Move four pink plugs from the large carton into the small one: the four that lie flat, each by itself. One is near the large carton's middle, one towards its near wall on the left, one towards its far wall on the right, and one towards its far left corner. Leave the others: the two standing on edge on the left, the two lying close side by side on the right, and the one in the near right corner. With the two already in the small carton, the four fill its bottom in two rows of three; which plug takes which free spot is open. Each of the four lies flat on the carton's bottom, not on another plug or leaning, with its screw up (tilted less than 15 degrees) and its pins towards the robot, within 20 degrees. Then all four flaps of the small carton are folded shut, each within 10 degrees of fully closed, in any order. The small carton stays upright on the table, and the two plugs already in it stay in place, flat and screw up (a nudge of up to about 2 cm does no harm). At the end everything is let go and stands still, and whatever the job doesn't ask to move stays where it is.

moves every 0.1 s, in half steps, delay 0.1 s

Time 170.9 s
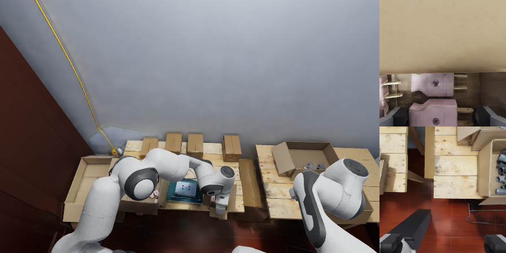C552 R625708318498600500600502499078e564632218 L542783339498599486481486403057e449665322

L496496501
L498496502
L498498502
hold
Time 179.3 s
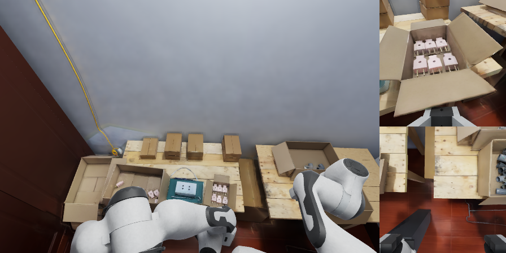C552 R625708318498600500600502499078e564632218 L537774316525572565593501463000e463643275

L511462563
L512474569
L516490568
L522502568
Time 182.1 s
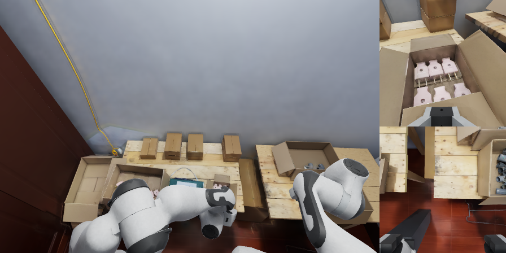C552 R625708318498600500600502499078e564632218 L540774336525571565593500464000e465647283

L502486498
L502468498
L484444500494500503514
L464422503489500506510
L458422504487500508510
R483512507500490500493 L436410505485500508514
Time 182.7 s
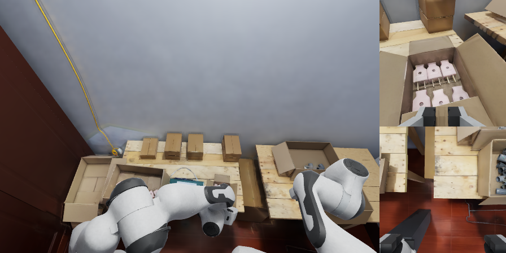C552 R625708318498600500600502499078e564632218 L541771337525573563593499463012e463646283

R463526511500478500493 L420406504481500511514
R448538518502468500500 L409406499479498511511
R438544521502462498496 L398406497477500511516
R434544520502458498494 L390410492477500511516
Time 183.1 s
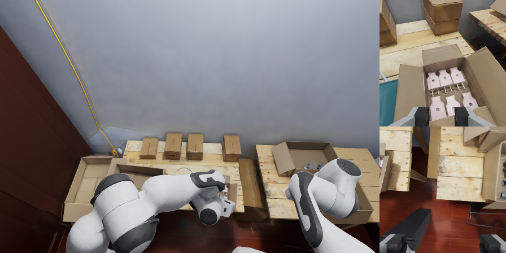C552 R621712320497600500600503506068e565632218 L535761340523579556593499463027e455640284

R438540517502458498500 L389418488477500511511
R438540515502456498500 L382428481477498511506
R438540517502456498494 L379436475477496509506
R442538515502458498494 L382446471479496507506
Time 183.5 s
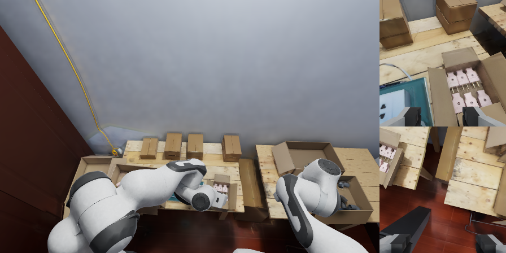C552 R611719323497600499597503524061e568632218 L523752344518586548594500465041e443632282

R442538517502458498490 L380454465479496507509
R444540516502458498500 L377460461479496507509
R444540518501458496500 L377464460479498507506
R444542518501458496494 L375466460479498507508
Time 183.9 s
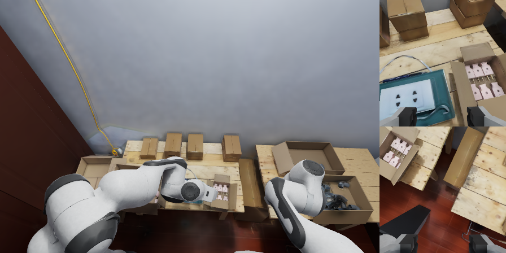C552 R602725326497600500591502541048e571632218 L510746344514591540595499468049e432628278

R444544520499456496495 L371468460479496507508
R446546520499456496500 L369470461479496509506
R447548522497456496496 L369470459477496509508
R447548524497458496495 L370472456477496507508
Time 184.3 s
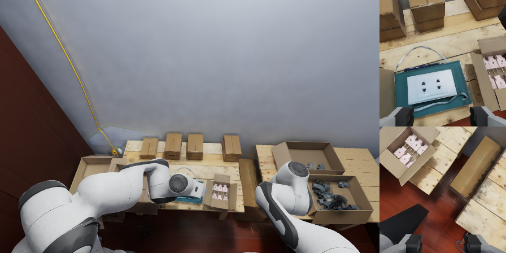C552 R593731328498600501582501557039e574631220 L496743344510594533596500471055e422625272

R449548524497458496500 L374472454477498505506
R447548524497458496500 L377474449474498504508
R447550524497456496494 L379476447472498504508
R447550524497458496494 L383478444472498502506
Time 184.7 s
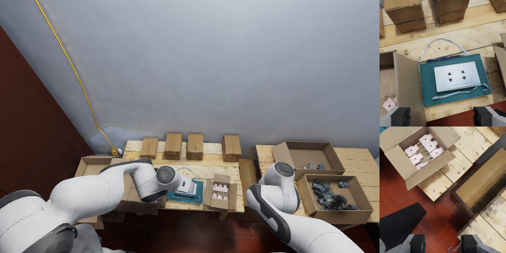C552 R584737331498600501570500571033e576629227 L480739345505597525597502475063e410623266

R447550524497458496489 L387480444472500500508
R447552524497458496500 L389482444472500500508
R447550524498458498500 L391482443471500498507
R447552524496462499496 L392484441471500498508
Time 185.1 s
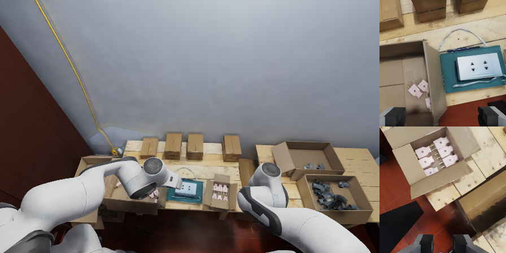C552 R576744334499600501556499583017e578626236 L464736344500599517598504478070e399624260

R447554524496464499500 L396484440471500496508
R447554526496468501500 L400486440471500496506
R444556529496468501496 L435492441477502493500
R444556531496470501500 L465498442480506491500
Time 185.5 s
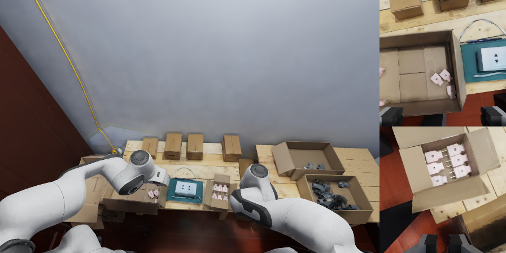C552 R567751336500600501542499591009e577624247 L448733344495600508598506482075e391626254

R450552532496472501500 L492506443484508490500
R466538529496480499508 L504510443486508490500
R472534528496482499500 L506512445486508490500
R476528526498484500500 L506512447486508490500
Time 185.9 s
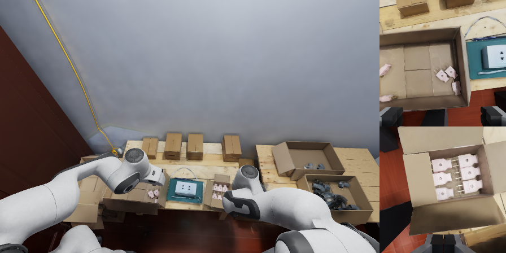C552 R560757338500600501532499595002e573624259 L445732343496600506598505483075e388627251

R475524524498484500496 L505506455491508491500
R477522522498486500500 L506498469495504493500
R479520521498486500500 L504492483499502494500
R481520521498488500500 L501492494
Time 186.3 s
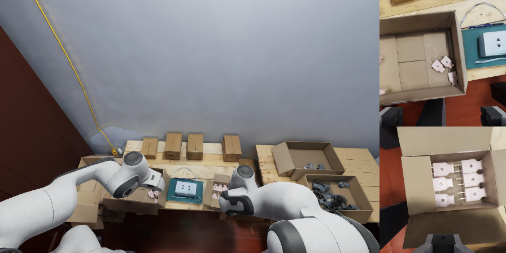C552 R557760339500600500526500597000e571624264 L445734337498600501598502480075e386628250

R481520521498488500500 L500494502
R483520519498488500500 L501500504
R483518519498490500500 L501502506
R488514518498492500500 L501504506
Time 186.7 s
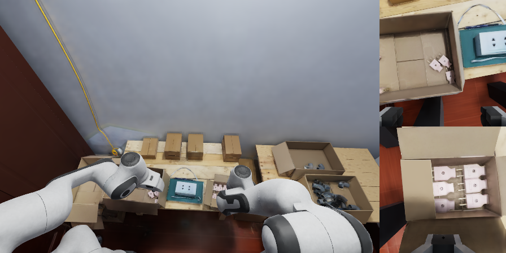C552 R555762340500600500522500597000e569624268 L445732336501600501598499479075e384629248

R490510516498494500500 L501504506
R494506515 L499504506
R494504515 L499504506
R494504513 L499504506
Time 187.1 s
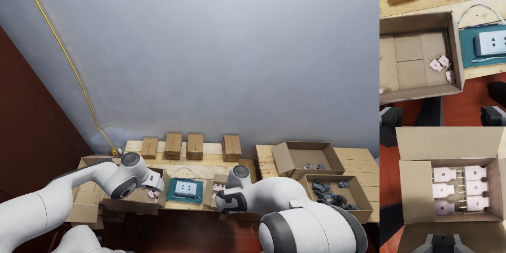C552 R555763341501600500521500598000e567624270 L445732336501600501598499479075e384629248

R494504513 L499504506
R496506511 L499504506
R497506508 L499504506
R499504504 L501502506
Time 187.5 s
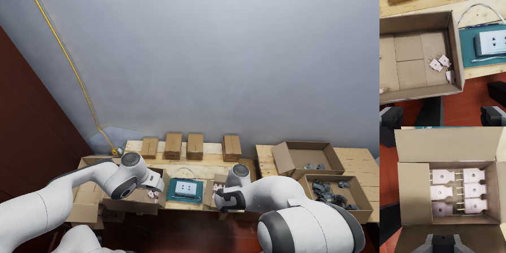C552 R554764342500600500520500598000e567625271 L445733336500600501598500479075e384629248

L501500506
L501498506
L501498504
R502496498
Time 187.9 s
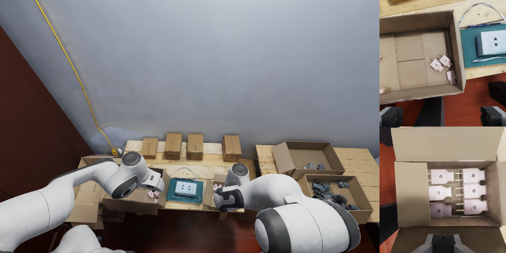C552 R554764343500600499519501598000e566625272 L445733337500600500598500479075e385629249

R502496498
R502496498
R502496498
R502496498
R502496498
R502496498
R502496498
R502496498
R502496498
R502496498
R502496498
hold
R501498496
R501500496
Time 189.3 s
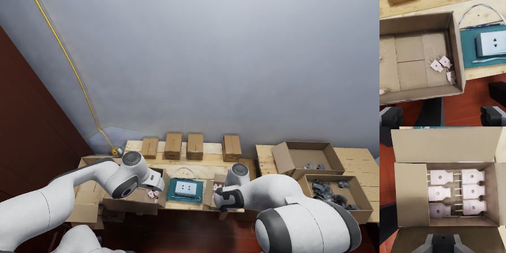C552 R554764343500600500519500598000e566625272 L445733337500600501598500479075e385629249

R501502496
R501502496
R501502496
hold
hold
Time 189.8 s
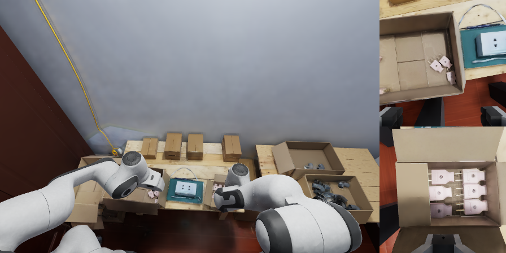C552 R554764342500600499519501598000e566625272 L445733337500600501598500479075e385629249

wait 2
R473502510499500490500
R446504518497498478500
R446504518497498478500
R429506529496500472500
R420514536495500468500
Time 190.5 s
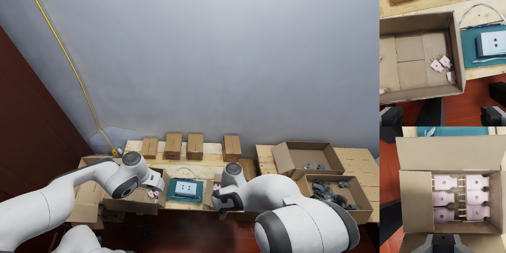C552 R549763342506600498518501598000e565625272 L445733337500600501598500480075e385629249

R437518536498500472500
R425526539497500468500
R419532542497500464500
R437532536498500470500
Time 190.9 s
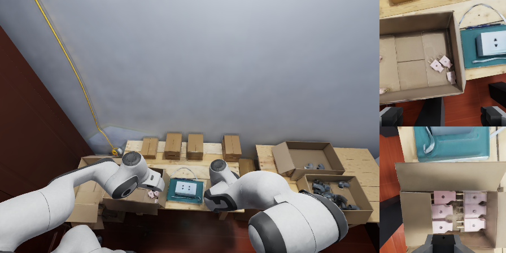C552 R540762344517599496518501598000e561626274 L445733337500600501598500480075e385629249

R425532541497500468500
R417532542497500464500
R435530538500500470500
R421530542499498466500
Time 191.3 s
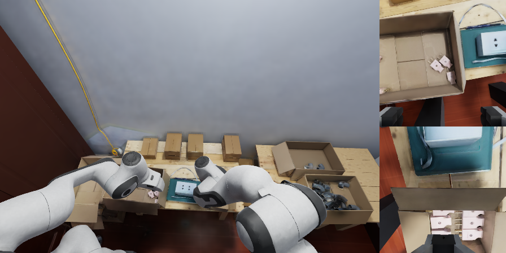C552 R531763347528596492518503598000e554628280 L445733337500600501598501480075e385629249

R415534543501498464500
R433532538502498469500
R435544536504500471500
R442556531504500473500
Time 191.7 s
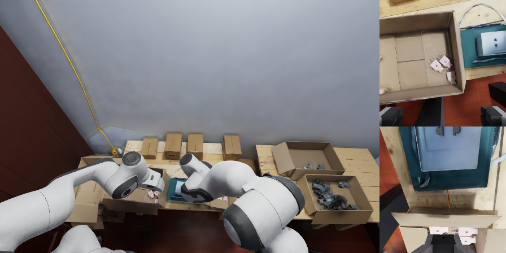C552 R522763350540591489517504598000e547632285 L445733337500600501598501480075e385629249

R459570524505500477500
R469582521505500481500
R486588516506498485500
R498588514506498489500
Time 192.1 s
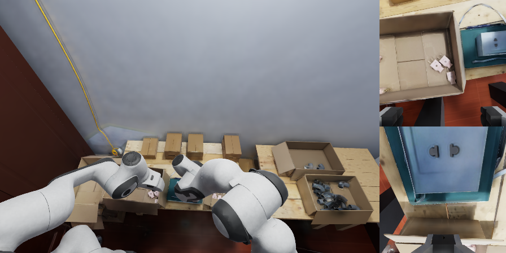C552 R518769351546588488518504598000e540636290 L445733337500600501598501480075e385629249

R510574513509498493500
R520560511509498495500
R524540513509500495500
R525528508510500497500
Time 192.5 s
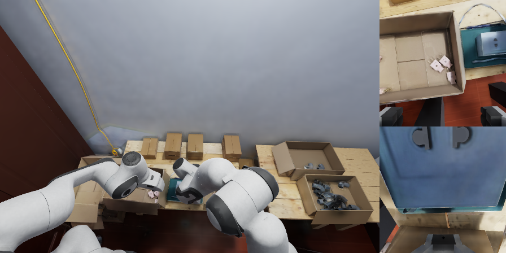C552 R520776351548587487518505598000e537639294 L445733337500600501598500480075e385629249

R521514505510498497500
R516502502510498497500
R514490500510498499500
R516478498510498499500
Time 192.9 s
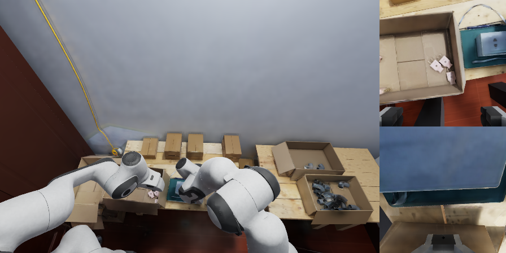C552 R524776352549586487519504598000e538639295 L445733337500600501598500480075e385629248

R522472497508496499500
R528470496508496497500
R535474493509496509500
R539478492509496519500
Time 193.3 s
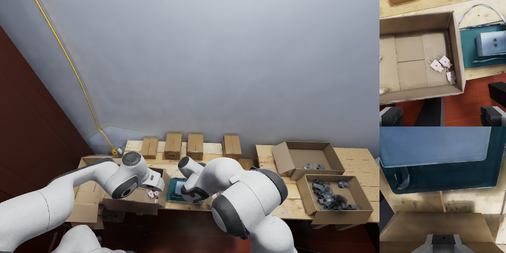C552 R527772352547587488520503598000e542636292 L445733337500600501598500480075e385629248

R541488492511494533500
R543496490512494541500
R540510486513496545500
R536522483511498547500
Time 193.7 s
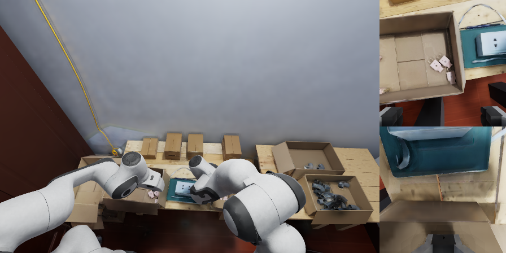C552 R533769352534594492518502598000e549632288 L445733337500600501598500480075e385629248

R526534484511500545500
R518542487510500543500
R507544491509500535500
R497544494509498531500
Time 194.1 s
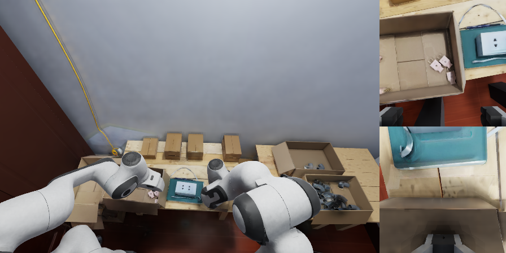C552 R539772350511599496518502598000e555630287 L445733337500600501598500480075e385629248

R490540497505498519500
R486540500503498510500
R486534502
R482530503
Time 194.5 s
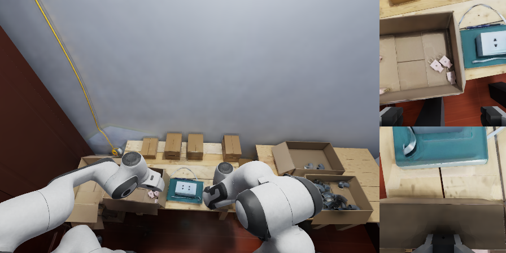C552 R541775349501600499517501598000e557631288 L445733337500600501598500479075e385629248

R482514501
R482498503
R496486501501500508500
R512478498504500514500
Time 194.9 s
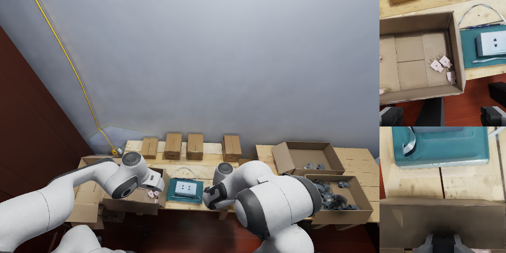C552 R540775349500600499517501598000e557631288 L445733337500600501598500479075e385629248

R541474492505498523500
R567476486506498529500
R557484486505498521500
R562486485505498523500
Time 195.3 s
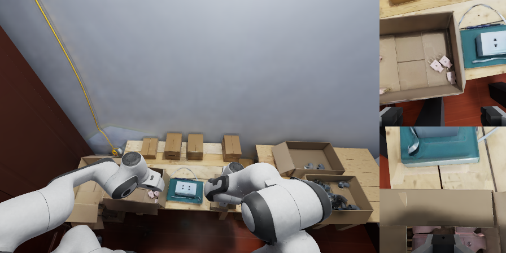C552 R547771349488599501517501598000e561629285 L445733337500600501598500479075e385629248

R560486483506500527500
R539490488503498522500
R547488489504498526500
R553486490504500530500
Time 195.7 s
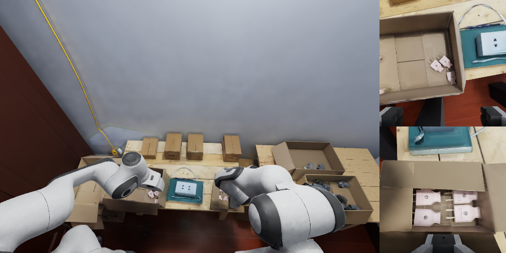C552 R558769347476597504517500598000e565627281 L445733337500600501598500479075e385629248

R537490492503498524500
R552488494504500526500
R560486495504500530500
R544490498502500524500
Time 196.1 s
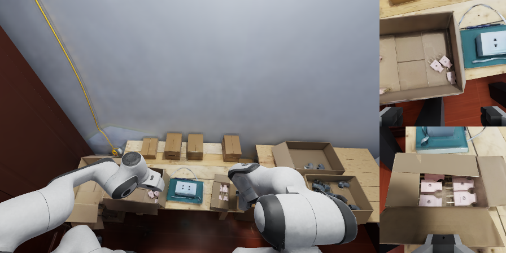C552 R566767345463593507517500599000e568626278 L445733337500600501598500479075e385629248

R543506502503500522500
R535522505501500520500
R517544508500500514500
R508564511497500508500
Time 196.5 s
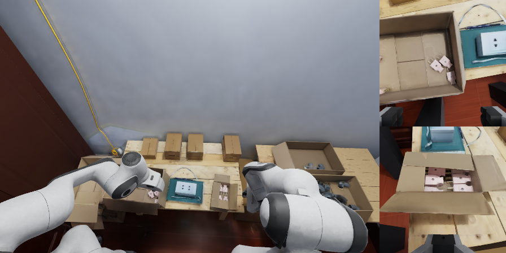C552 R574766343453588510517498599000e571626277 L445733337500600501598500479075e385629248

R492578515495500505500
R480588517492498503500
R471578520494500501500
R459566522494498499500
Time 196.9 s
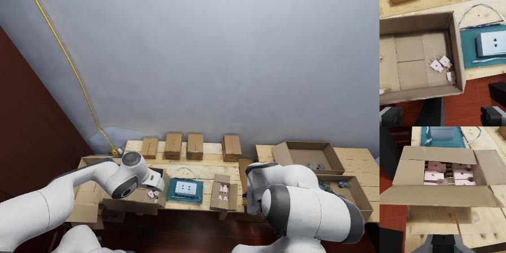C552 R574772342450586511518498598000e574628283 L445733337500600501598500479075e385629248

R457546523494498499500
R457532523495498497500
R462514520
R468502517
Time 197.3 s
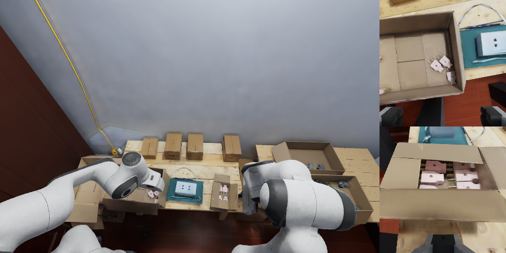C552 R569776344449586510517498599000e574631289 L445733337500600501598500479075e385629248

R470492515
R472480514495504497500
R466472515493504497500
R459468512493504497500
